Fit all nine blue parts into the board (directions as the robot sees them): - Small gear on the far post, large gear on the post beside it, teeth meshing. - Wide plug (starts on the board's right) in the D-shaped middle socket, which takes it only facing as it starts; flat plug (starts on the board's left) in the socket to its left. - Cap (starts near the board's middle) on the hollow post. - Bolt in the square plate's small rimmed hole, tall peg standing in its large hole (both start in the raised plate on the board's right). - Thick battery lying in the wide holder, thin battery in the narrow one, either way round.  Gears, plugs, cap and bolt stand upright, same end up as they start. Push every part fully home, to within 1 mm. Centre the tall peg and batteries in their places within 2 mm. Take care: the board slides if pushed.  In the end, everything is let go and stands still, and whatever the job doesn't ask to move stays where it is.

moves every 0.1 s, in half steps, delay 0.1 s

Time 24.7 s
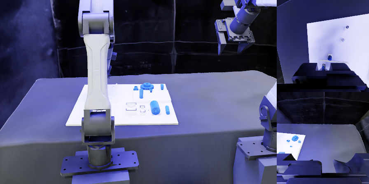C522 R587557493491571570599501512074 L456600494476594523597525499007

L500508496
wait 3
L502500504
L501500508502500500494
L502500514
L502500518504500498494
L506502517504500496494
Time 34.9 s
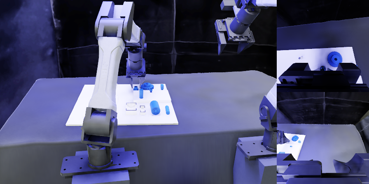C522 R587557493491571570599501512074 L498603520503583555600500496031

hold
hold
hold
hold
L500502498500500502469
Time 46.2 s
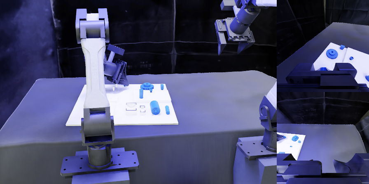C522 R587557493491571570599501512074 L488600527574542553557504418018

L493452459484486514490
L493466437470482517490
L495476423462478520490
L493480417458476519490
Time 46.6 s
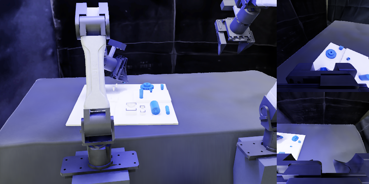C522 R587557493491571570599501512074 L487596524569547555560503420018

L488486412453474521490
L486488410451472521490
L484490408451472521490
L484486406451472523490
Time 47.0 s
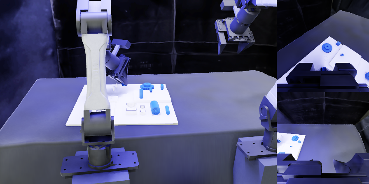C522 R587557493491571570599501512074 L486596514558564550568494427018

L484482406453472523490
L484480408453472523490
L484474410455472521490
L483468414457472521490
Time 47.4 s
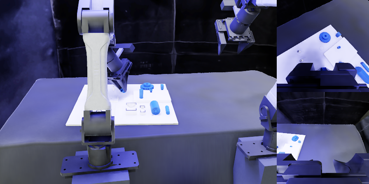C522 R587557493491571570599501512074 L485600500544582536578485440018

L483462418459472524490
L482456424463472524490
L484454424463472524490
L484456424463472522490
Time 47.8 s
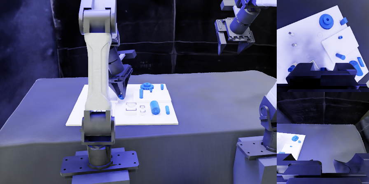C522 R587557493491571570599501512074 L484601488531593519587481454018

L485456422463472522490
L485460422463474524490
L487462422461474524490
L489466422461474524490
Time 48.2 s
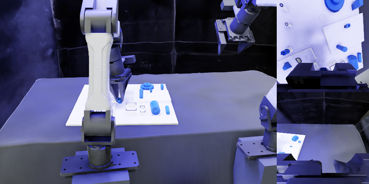C522 R587557493491571570599501512074 L482600476520598503593482468018

L489470422459472524490
L487476420457472523490
L487480418455472523490
L489484422455474521490
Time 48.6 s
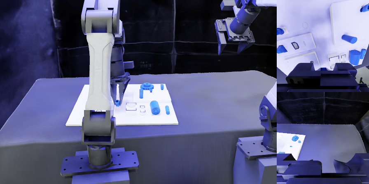C522 R587557493491571570599501512074 L481599466510599486598488483018

L493482441466482516490
L494484445470484515490
L496484449472486515490
L496486449472486513490
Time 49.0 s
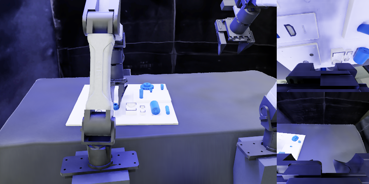C522 R587557493491571570599501512074 L480598458505596472600493494018

L495488451475488511490
L496494459479492510490
L497498470483494506490
L497504475487496505490
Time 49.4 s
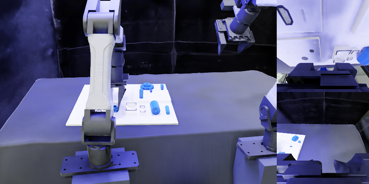C522 R587557493491571570599501512074 L479598454502593464600497499018

L498506478487496505490
L498508482489496505490
L497506488494498503490
L497502490
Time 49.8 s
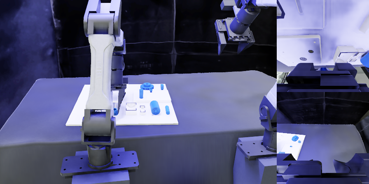C522 R587557493491571570599501512074 L479600451502592460600498501018

L499498494
hold
hold
hold
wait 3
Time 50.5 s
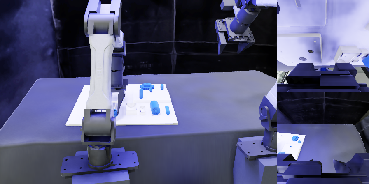C522 R587557493491571570599501512074 L479601450501591459600499501018

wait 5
L500502500
L500508500
L500512500
L500518502
L499522506
L499526510
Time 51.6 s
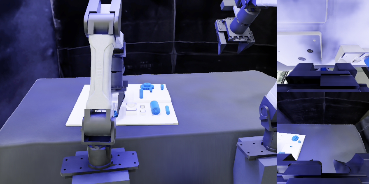C522 R587557493491571570599501512074 L479601449501590457600500501018

L499524512
L499520510
L499518510
L499516508
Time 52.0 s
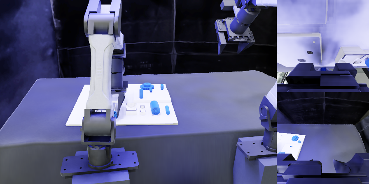C522 R587557493491571570599501512074 L479602449501591458600499501018

L499516508
L499516508
L499514506
L499508506
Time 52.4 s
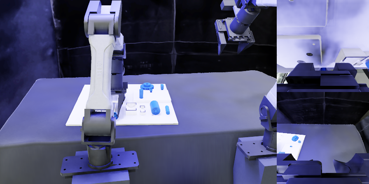C522 R587557493491571570599501512074 L479603450501591458600499501018

L500504504
hold
hold
hold
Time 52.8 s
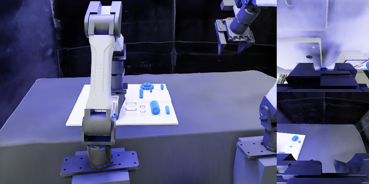C522 R587557493491571570599501512074 L479604450501591459600499501018

hold
L500498500500500500517
L500498500500500500517
L500498500500500500516
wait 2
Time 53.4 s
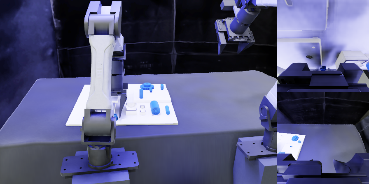C522 R587557493491571570599501512074 L479604450501591459600499501033

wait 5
L499484506506500499500
L501470512514500500500
L500454516522500498500
L502438522530500497500
L502436522532500498500
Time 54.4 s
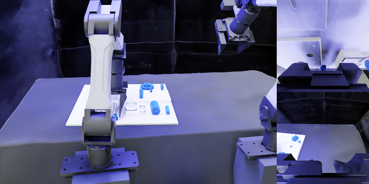C522 R587557493491571570599501512074 L479603451501592462600499501032

L500442518528500499500
L501460508526498499500
L500472500528498499500
L501480492536498500500
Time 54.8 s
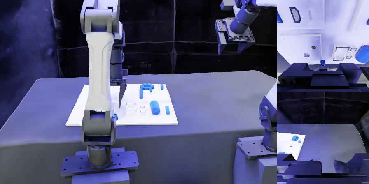C522 R587557493491571570599501512074 L479596453502597474600498501032

L501484490544498501500
L502486496552496502500
L504486502556496502500
L505488509558496502500
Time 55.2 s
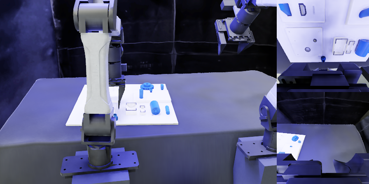C522 R587557493491571570599501512074 L479594448501600490600499501032

L505488511558496502500
L505488509558496502500
L505488509558496500500
L505486507558494500500
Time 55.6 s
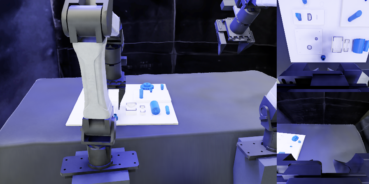C522 R587557493491571570599501512074 L479593446500599516600500501032

L505486507556494500500
L505486509554494500500
L503486508552494500500
L502494514540494500500
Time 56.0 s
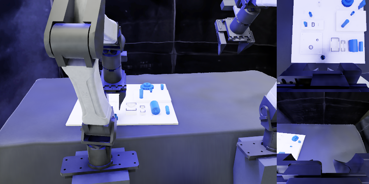C522 R587557493491571570599501512074 L479592444499592538600500502032

L502502518528496499500
L501508524520496500500
L502510520516496500500
L502504516514498500500
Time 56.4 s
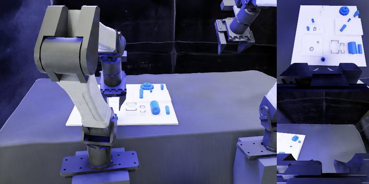C522 R587557493491571570599501512074 L479594445497586551600501504032

L502498514512498497500
L503494510510498497500
L503496506508498497500
L502496504506498499500
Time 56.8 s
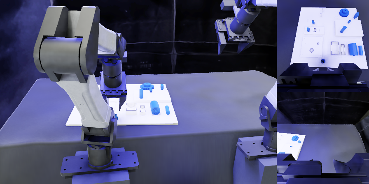C522 R587557493491571570599501512074 L479594446497584553600501504032

L502496504506500499500
hold
hold
hold
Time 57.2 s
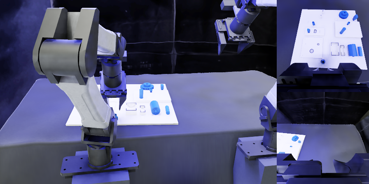C522 R587557493491571570599501512074 L479594447497583556600500505032

hold
hold
L499512508
L498524518
L498522518
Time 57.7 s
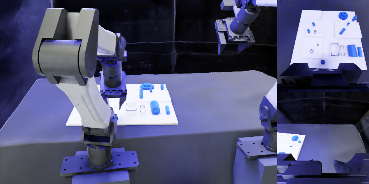C522 R587557493491571570599501512074 L479594448497582556600500505032

L498524520498500500500
L498520522
L495522524
L496520520
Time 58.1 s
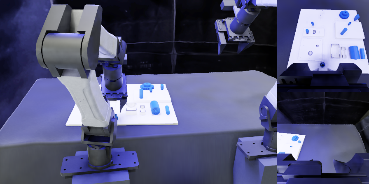C522 R587557493491571570599501512074 L480597450497583556600500505032

L496518516
L499518512
L497520508
L498522504
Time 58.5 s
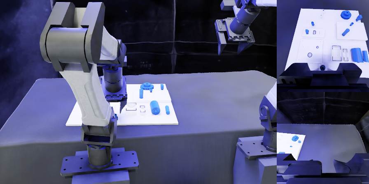C522 R587557493491571570599501512074 L479600452497582557600500506032

L498520504
L498516502
L498510502
L498508502
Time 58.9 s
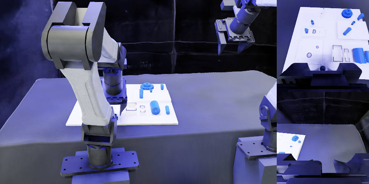C522 R587557493491571570599501512074 L479602453497582557600500506032

L498506500
L498508500
L498508498
L498506498
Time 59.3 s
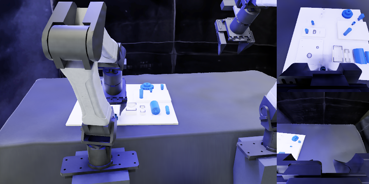C522 R587557493491571570599501512074 L479602453496582557600500506032

hold
hold
hold
hold
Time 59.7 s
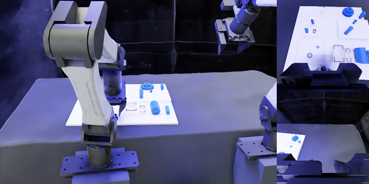C522 R587557493491571570599501512074 L478603453496583556600501505032

hold
hold
hold
L500500500500498500468
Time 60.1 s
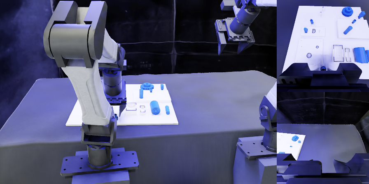C522 R587557493491571570599501512074 L479603453497583556600500505032

L500500500500498500468
L500500500500498500481
L500498500500498500488
L500500500500498500488
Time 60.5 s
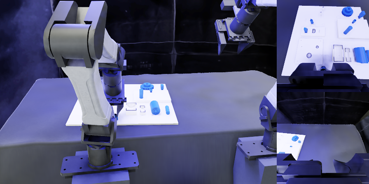C522 R587557493491571570599501512074 L479603453497583556600500505013

L500500500500498500488
L501478508510498499490
L502458514521498496490
L502436520531498495490
L502420522539498494490
L502428516533498496490
L501440512529498495490
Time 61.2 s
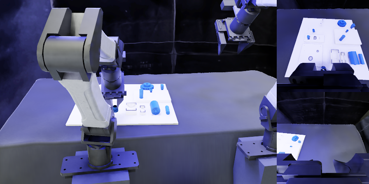C522 R587557493491571570599501512074 L479594455499574568600498504013

L498464532514496498490
L498478554506494499490
L495484582500492498490
L494476604504490498490
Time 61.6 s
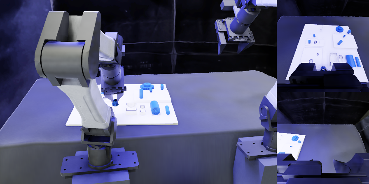C522 R587557493491571570599501512074 L479592459499572570600497505013

L493468614508490497490
L498460588514492498490
L496464588512492497490
L496472588508490497490
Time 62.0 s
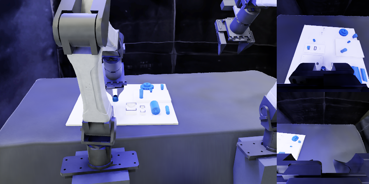C522 R587557493491571570599501512074 L478592471496574567600498508013

L492478604504488498490
L495476580506490497490
L493474582506490499490
L491478583504488498490
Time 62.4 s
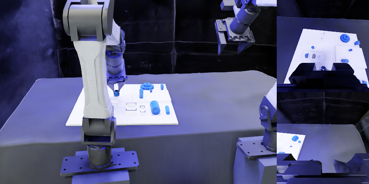C522 R587557493491571570599501512074 L479592483495575566599497511013

L489484599500488500490
L488488569500488500490
L485490563496488502490
L485494563494486501490
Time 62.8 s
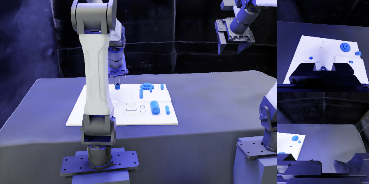C522 R587557493491571570599501512074 L479591496495575566599496513013

L483496581490486503490
L482498554492488503490
L481500548490486503490
L480502550488486503490
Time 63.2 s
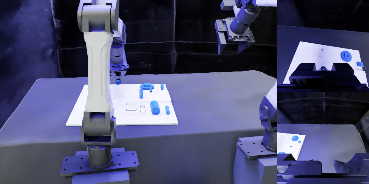C522 R587557493491571570599501512074 L478590510493575565599495516013

L480504572486484502490
L483504548490486503490
L482506536487486505490
L481508526485488504490
